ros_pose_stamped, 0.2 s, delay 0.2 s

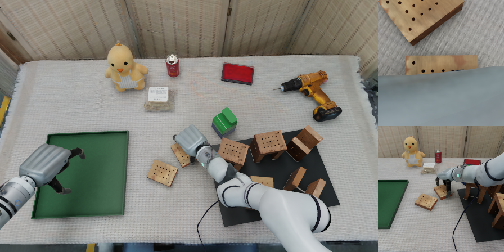R 496 -4 17, -19 36 -91, 88 47 0, 86, tips -23 76 141, -27 150 150, -37 81 95, -41 87 70, -53 92 57. L 381 301 201, -9 -33 -94, 97 -26 0, 85, tips 0 75 139, 12 150 148, 23 82 97, 37 84 82, 59 86 88. Camera 197 -27 902, 41 1 -91, -3 -100 -2
right_pose: {position: {x: 0.4960, y: -0.0038, z: 0.0168}, orientation: {x: -0.503, y: -0.839, z: -0.107, w: 0.178}}
right_gripper: {position: 0.0865}
right_thumb: {thumb_x: -0.0228, thumb_y: 0.0759, thumb_z: 0.1412}
right_index: {index_x: -0.0271, index_y: 0.1496, index_z: 0.1497}
right_middle: {middle_x: -0.0366, middle_y: 0.0810, middle_z: 0.0946}
right_ring: {ring_x: -0.0412, ring_y: 0.0869, ring_z: 0.0703}
right_little: {little_x: -0.0534, little_y: 0.0915, little_z: 0.0574}
left_pose: {position: {x: 0.3814, y: 0.3008, z: 0.2010}, orientation: {x: 0.781, y: 0.600, z: -0.136, w: 0.105}}
left_gripper: {position: 0.0852}
left_thumb: {thumb_x: 0.0004, thumb_y: 0.0747, thumb_z: 0.1392}
left_index: {index_x: 0.0120, index_y: 0.1498, index_z: 0.1481}
left_middle: {middle_x: 0.0227, middle_y: 0.0818, middle_z: 0.0969}
left_ring: {ring_x: 0.0370, ring_y: 0.0839, ring_z: 0.0820}
left_little: {little_x: 0.0592, little_y: 0.0855, little_z: 0.0876}

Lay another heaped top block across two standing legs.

right_pose: {position: {x: 0.4958, y: -0.0037, z: 0.0294}, orientation: {x: -0.503, y: -0.839, z: -0.107, w: 0.178}}
right_gripper: {position: 0.0416}
right_index: {index_x: -0.0272, index_y: 0.1493, index_z: 0.1498}
left_pose: {position: {x: 0.3814, y: 0.3010, z: 0.2009}, orientation: {x: 0.781, y: 0.600, z: -0.136, w: 0.106}}
left_gripper: {position: 0.0896}
left_thumb: {thumb_x: 0.0003, thumb_y: 0.0755, thumb_z: 0.1387}
